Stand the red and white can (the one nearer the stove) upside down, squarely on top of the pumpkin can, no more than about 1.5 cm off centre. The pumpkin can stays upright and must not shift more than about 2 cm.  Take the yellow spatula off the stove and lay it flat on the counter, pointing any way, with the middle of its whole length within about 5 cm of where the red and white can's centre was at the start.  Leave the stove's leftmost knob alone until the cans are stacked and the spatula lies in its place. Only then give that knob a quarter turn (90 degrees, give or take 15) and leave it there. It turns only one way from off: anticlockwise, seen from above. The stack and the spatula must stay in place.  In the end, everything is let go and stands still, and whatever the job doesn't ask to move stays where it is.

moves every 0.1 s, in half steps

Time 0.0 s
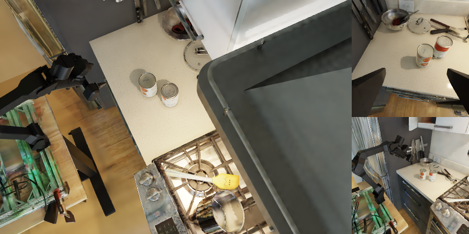C572 R426792385562564544557502418086

R506500500
R524504505499506504500
R547506507498514506500
R569512509497520507500
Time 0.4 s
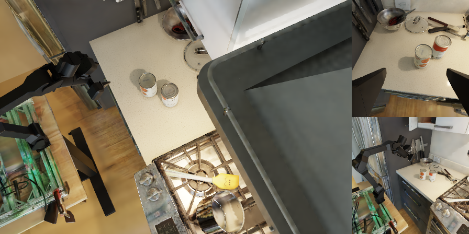C572 R432793386563567540552503415086

R591522509498524510500
R603532510496526511500
R615544508495528513500
R619556503495530513500
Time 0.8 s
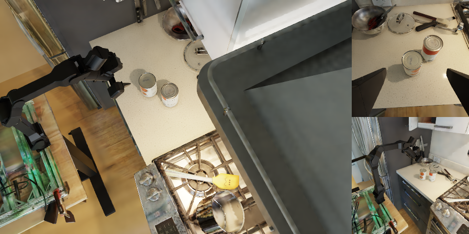C572 R453801388563573526535503407086

R618568498496532511500
R612578494496532511500
R602582490495530509500
R588576489495526507500
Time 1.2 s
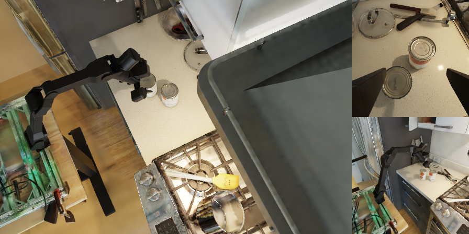C572 R474818387561579510515502401086

R570570486495522507500
R551554490498516506500
R531534492499510502500
R512512496
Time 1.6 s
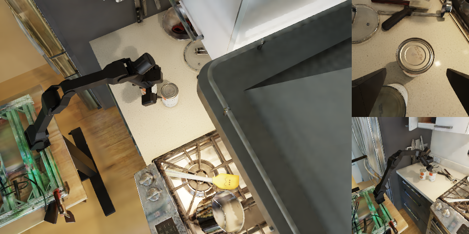C572 R482828385559581503505500400086

R503500497
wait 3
R501496503
hold
hold
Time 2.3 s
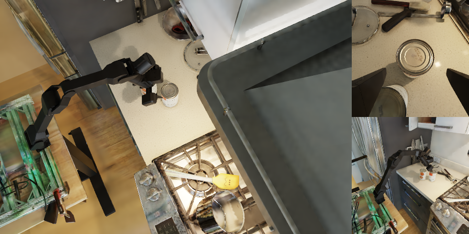C572 R483827385559580503505500400086

hold
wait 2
R503506499
R507508498
R512516502
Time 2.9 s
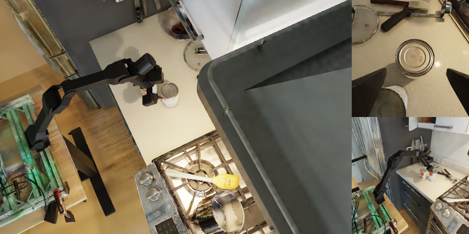C572 R484829385559581503505500400086

R516520502
R512518502500498500500
R512516502
R512516502
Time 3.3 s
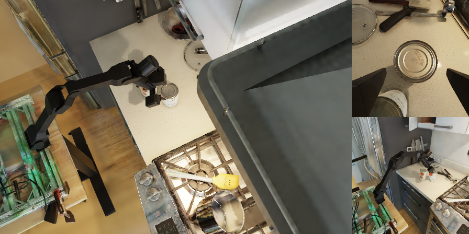C572 R486832385559580503505500400086

R512516502
R508510501
R508510501
R510510502
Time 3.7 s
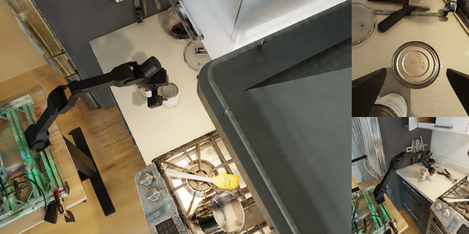C572 R488835385559581503505500400086

R510510502
R507510503
R506510502
R504504501
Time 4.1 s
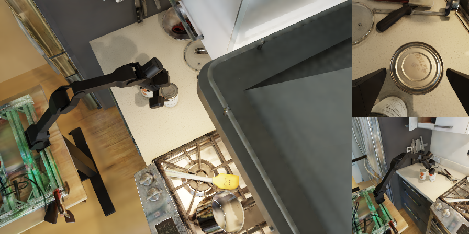C572 R489837385559581503505500400086

R504504500
R506506500
R506508500
R506508502
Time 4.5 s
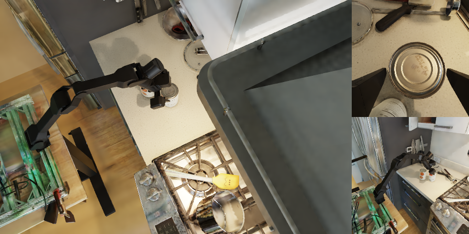C572 R490838385559581503505500400086

R506506500
R506506502
R506506502
R504506501
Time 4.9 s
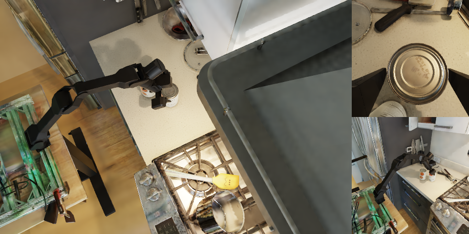C572 R491839385559581503505500400086

R506506500
R506508502
R506508500
R504504501
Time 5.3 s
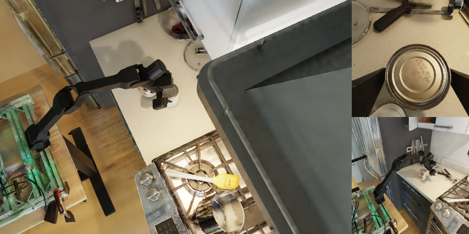C572 R492841385559581503505500400086

R501502503500500500460
R500500500500500500460
R500502500500500500460
R500500500500500500460
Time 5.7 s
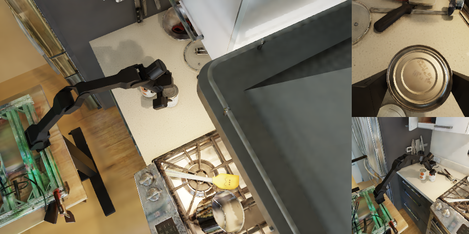C572 R493841385559581503505500400070

R498500499499500502460
R500500500500500500460
hold
hold
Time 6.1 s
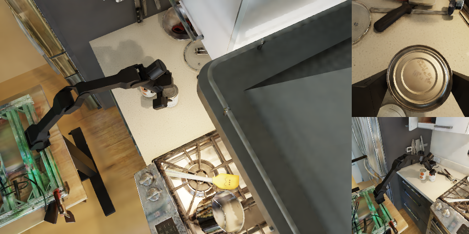C572 R493841385559581503505500400070

hold
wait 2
R500490500
R501480498500498500490
R500478489500488500490
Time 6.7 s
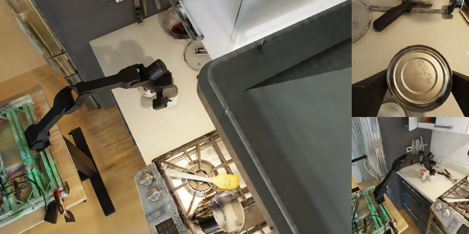C572 R492840385558582504506500400070

R503474482501480498490
R503478480501480498490
R503484480501482498490
R502488484501482498490
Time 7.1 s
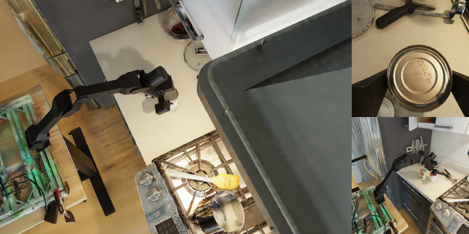C572 R492838381556582511519500402070

R505492482501482498490
R504490484501484496490
R502490488501486496490
R502488490501486496490
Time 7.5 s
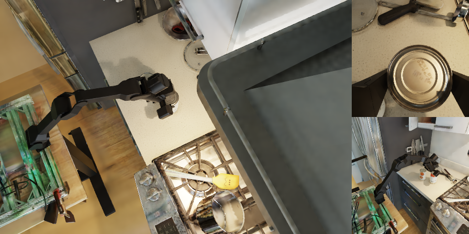C572 R493838377555582518529501404070

R502488490501488498490
R502492490501490498490
R504490491501490498490
R503490493501490498490
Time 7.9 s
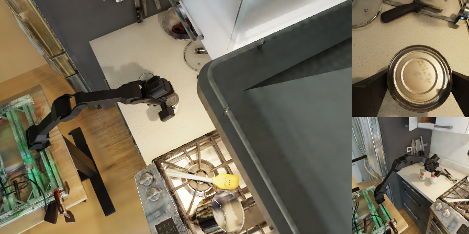C572 R493838375553582522536502407070

R503488493501492496490
R503490493501492496490
R502492494501490498490
R502490494499492497490
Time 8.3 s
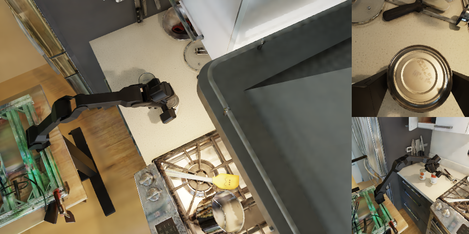C572 R493838373552582526542502409070

R503490493499492497490
R503492493501492498490
R503488493501490496490
R504490491501492496490
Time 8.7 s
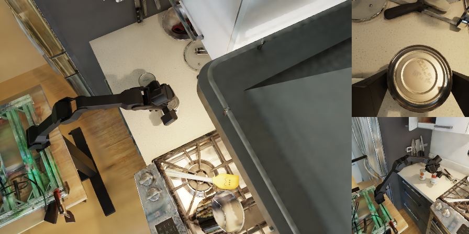C572 R493838372550582529546502411070

R502492494501494498490
R503490499
R503490499
R502492501
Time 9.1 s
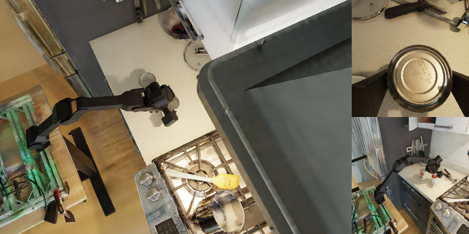C572 R493838371550582530548503412070

R502492501
R501494503
R500494500
R500496500
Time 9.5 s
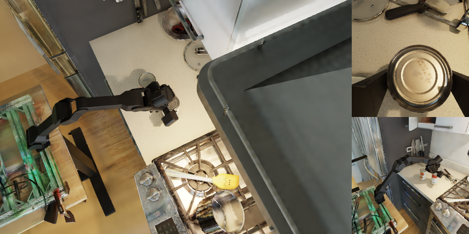C572 R493837371550581530548502412070

hold
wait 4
R500504500
R500508500
R500510500
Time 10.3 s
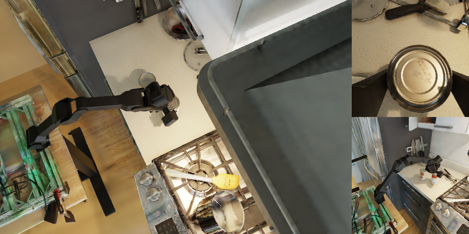C572 R493838371550581530548503412070

R500508500
R502510501
R502508501
R500510500
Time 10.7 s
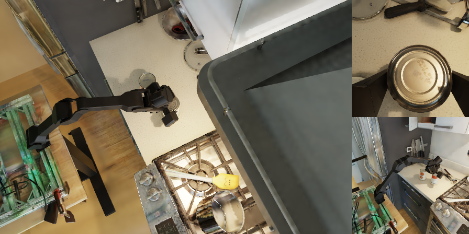C572 R493839371550581530548503412070

R500508500
R500508500
R500508500
R500510500
